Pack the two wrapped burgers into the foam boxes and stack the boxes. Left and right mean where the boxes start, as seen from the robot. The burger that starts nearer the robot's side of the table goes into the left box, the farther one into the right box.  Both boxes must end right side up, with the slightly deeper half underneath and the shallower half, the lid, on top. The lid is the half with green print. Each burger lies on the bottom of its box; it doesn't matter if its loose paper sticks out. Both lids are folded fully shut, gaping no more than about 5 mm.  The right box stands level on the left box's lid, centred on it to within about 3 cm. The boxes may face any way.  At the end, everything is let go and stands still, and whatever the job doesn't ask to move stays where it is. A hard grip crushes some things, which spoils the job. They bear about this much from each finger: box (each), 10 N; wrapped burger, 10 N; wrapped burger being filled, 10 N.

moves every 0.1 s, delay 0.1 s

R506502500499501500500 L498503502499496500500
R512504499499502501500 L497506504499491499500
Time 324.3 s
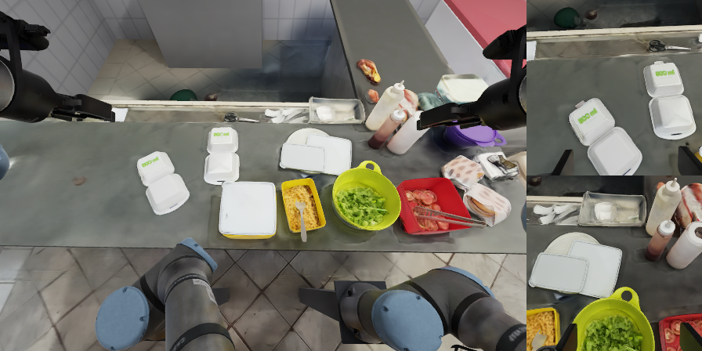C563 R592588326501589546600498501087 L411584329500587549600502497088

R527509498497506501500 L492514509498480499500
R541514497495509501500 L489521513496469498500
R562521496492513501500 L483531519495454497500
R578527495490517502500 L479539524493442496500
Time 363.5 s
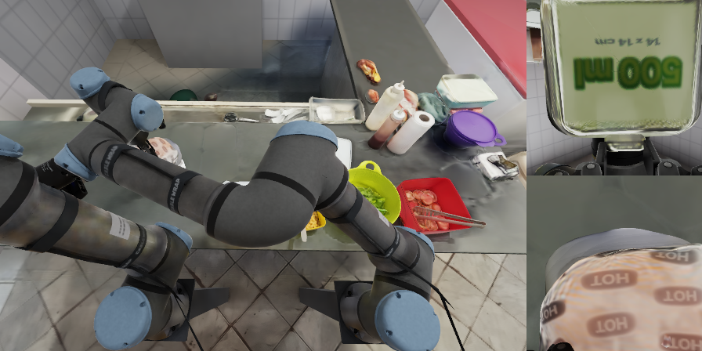C563 R404660351500600500563500423073 L389622340577498563437500577035

R500517500500500500508
R500510500500500500508
R500506500500500500508
R500503500500500500508
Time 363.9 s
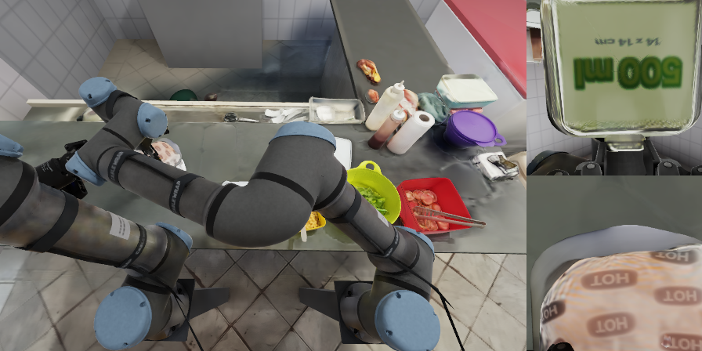C563 R404665351500600500563500423075 L389622340577498563437500577035

hold
hold
hold
hold
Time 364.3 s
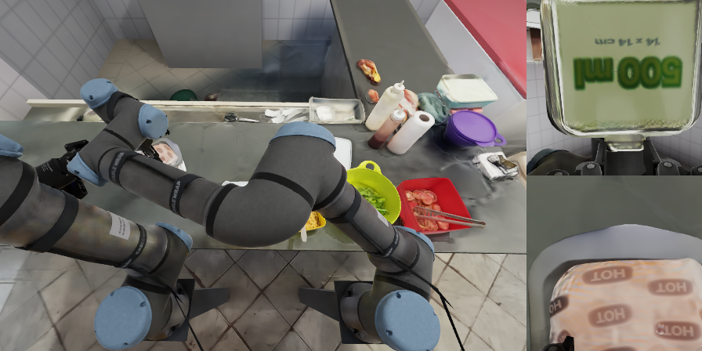C563 R404666351500600500563500423081 L389622340577498564436500577035

hold
R500496500
R500493500
R501482500
R501472501
R503455503500500500507
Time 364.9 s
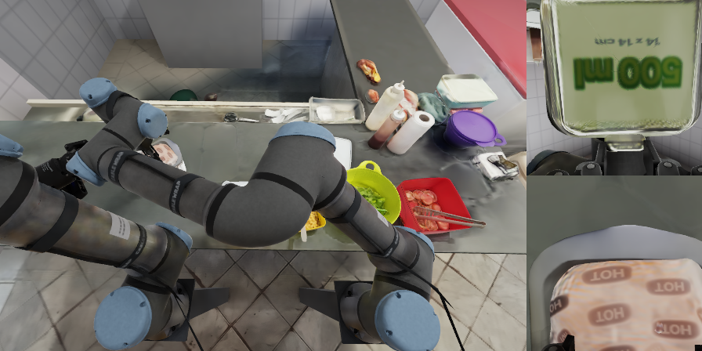C563 R404665351501600500563499423081 L389622340577498564436500577035

R506440505500500501507
R514427512500500501507
R522418519500500501507
R535416527 L504500503498500503500
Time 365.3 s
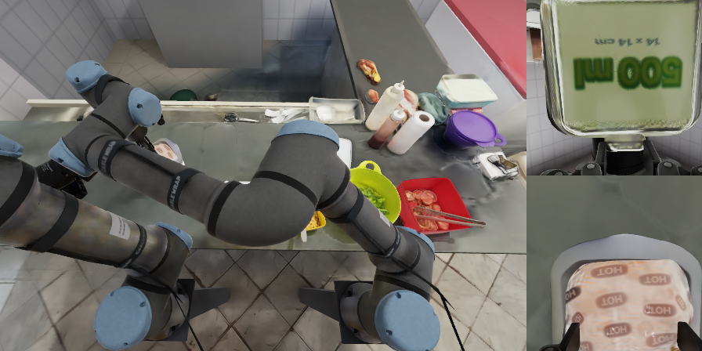C563 R405653352501600500563499423086 L389622340577498564436500577035

R545417533 L507500506495500505500
R560426534 L516501513490500512500
R570434533 L524502518485500518500
R583448526 L534507527478500526500
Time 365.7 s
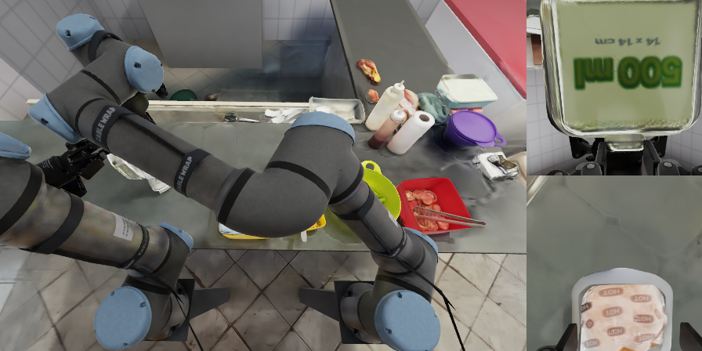C563 R415634359500600500563500423087 L391622341577504563437500577035

R592459519 L541512533473500533500
R601470511 L547520538468499539500
R606478505 L550526541465499544500
R608483501 L551537542462498549500
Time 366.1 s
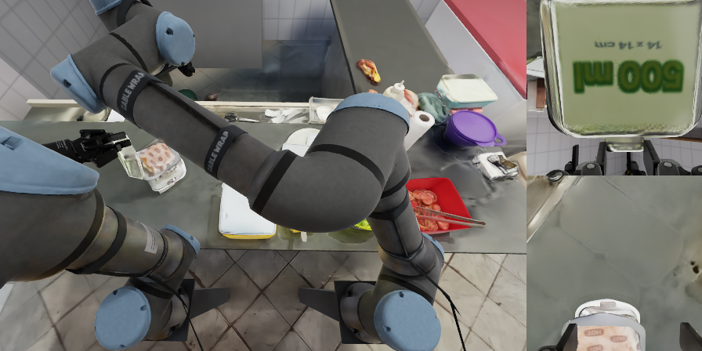C563 R436624365500600500563500423087 L400626348574535558438501578035

R609486499 L551547544459498554500
R599489498 L547557542457497557500
R589490498 L542565541456497560500
R569492498 L532565536460496558500
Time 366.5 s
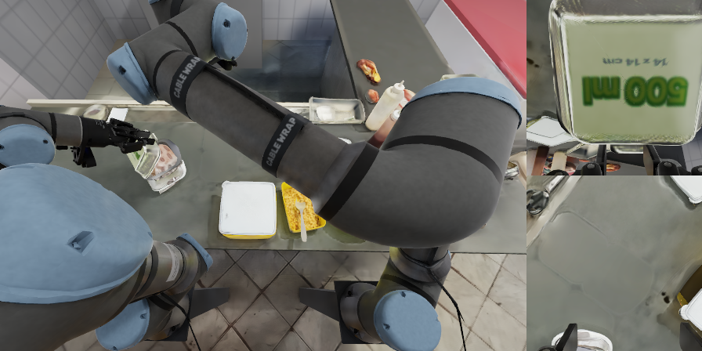C563 R461621365500600500563500423087 L411636355555574537440504580035

R553494499 L523562531464497554500
R534495499 L514551523473497544500
R520496500 L509542515478499535500
R511497500 L505531509485499524500
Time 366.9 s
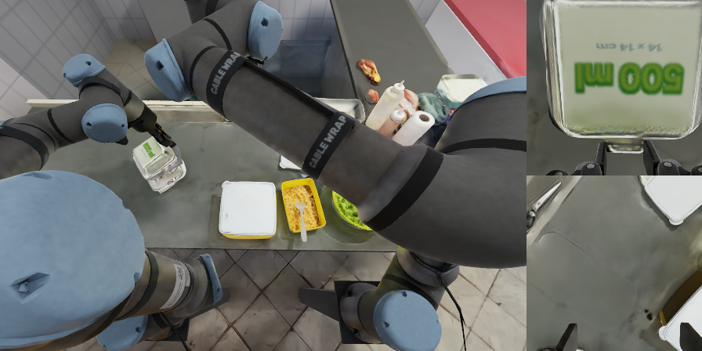C563 R475619365500600500563500423087 L418652362515598509437502578035

R506497500 L503522505489500517500
R503498500 L501513503494500510500
R502498500 L501508501496500506500
R501498500 L500504500498500503513
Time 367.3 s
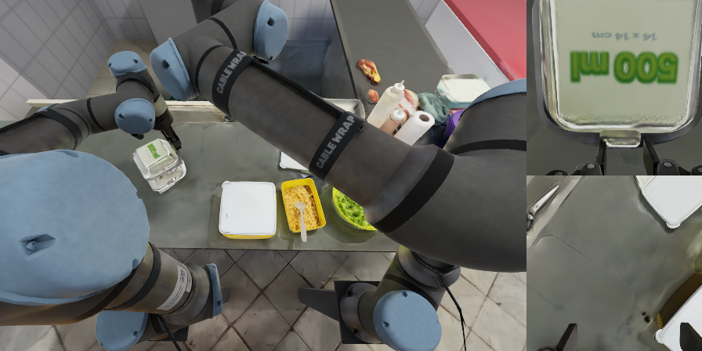C563 R477619365500600500563500423087 L419658364499600499437500577035

L500502500499500501513
L500501499499500501513
L500500499499500500513
L500496499
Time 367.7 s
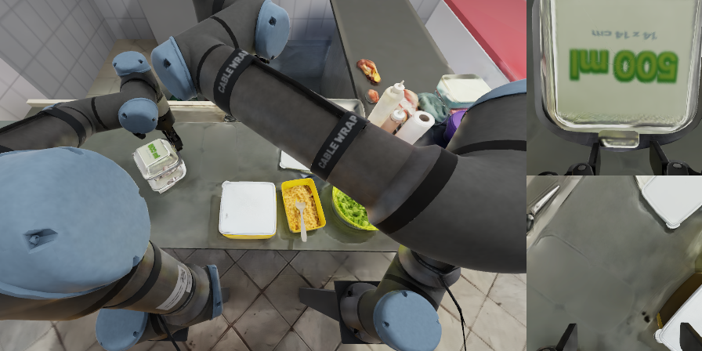C563 R478619365500600500563500423087 L419659364497600498437500577047

L500492500
L500482500
L500473500
L500460500502500500539
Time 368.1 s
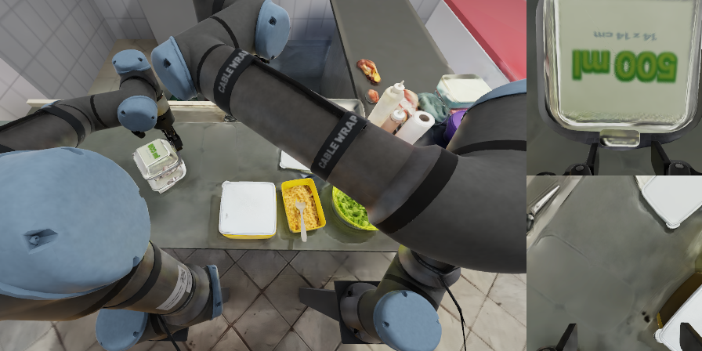C563 R478619365500600500563500423087 L419657364497600497437501577048

L500451500502500499539
L500449500502500498539
L500450500503500498539
L500459500502500498526
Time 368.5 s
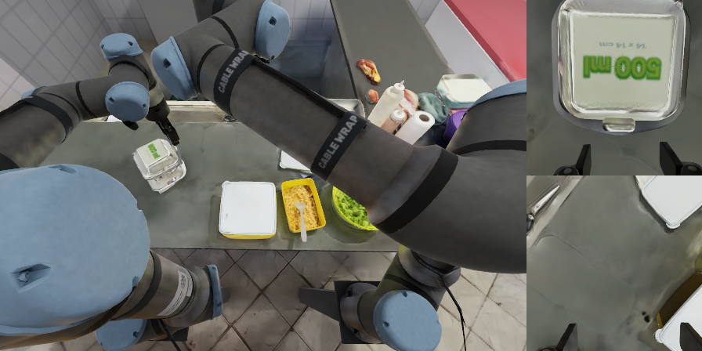C563 R477619365500600500563500423087 L419647364498600498437500577069

L500467500502500498511
L500478500
L500486500
L500492500
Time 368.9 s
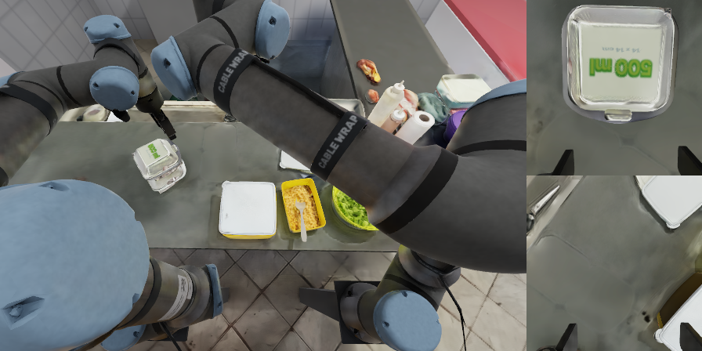C563 R477619365500600500563500423087 L419639364499600499437500577087

L500495500
L500497501
hold
hold
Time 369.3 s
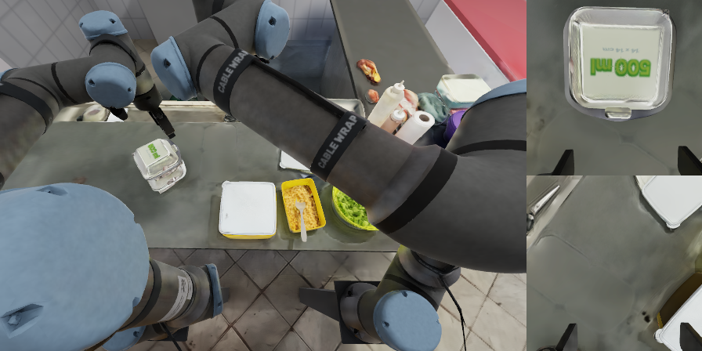C563 R477619365500600500563500423087 L419637364500600500437500577087

hold
hold
hold
hold
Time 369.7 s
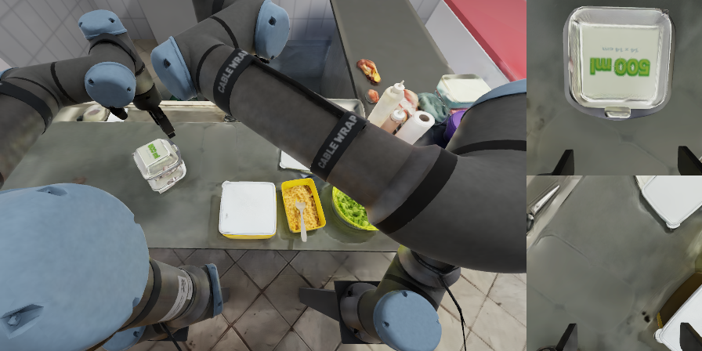C563 R477619365500600500563500423087 L419637364500600500437500577087

hold
hold
hold
hold
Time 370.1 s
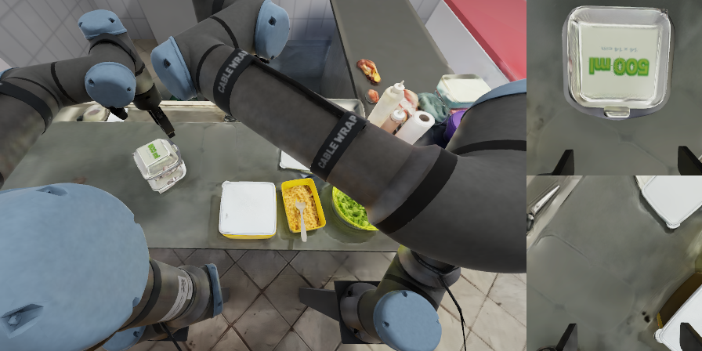C563 R477619365500600500563500423087 L419637364500600500437500577087

hold
hold
hold
hold
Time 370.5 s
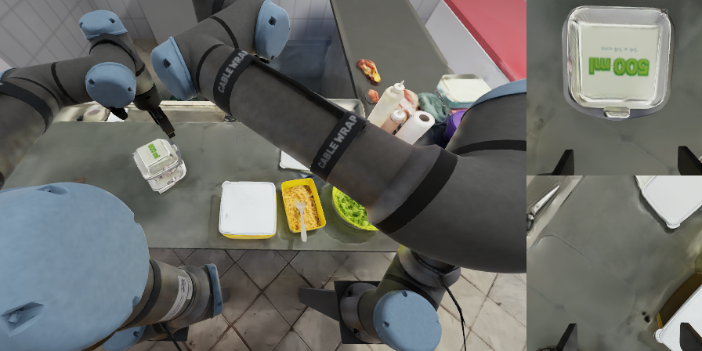C563 R477619365500600500563500423087 L419637364500600500437500577087

done
